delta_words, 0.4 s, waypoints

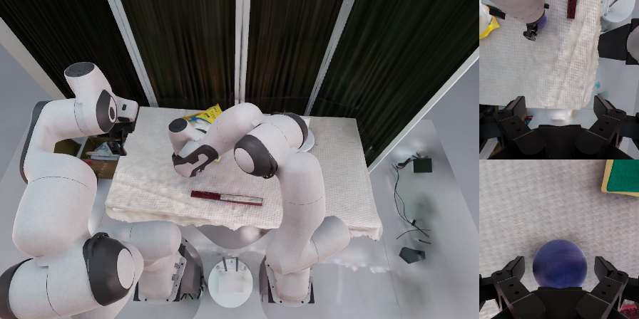R -211 1134 595, 0 100 0, 96 0 -27, 85. L -381 811 524, 1 100 0, -1 0 -100, 85. Camera 1165, 1 87 49, 100 -1 0

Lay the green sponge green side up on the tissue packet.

R right 8 up 40 away 7 L right 0
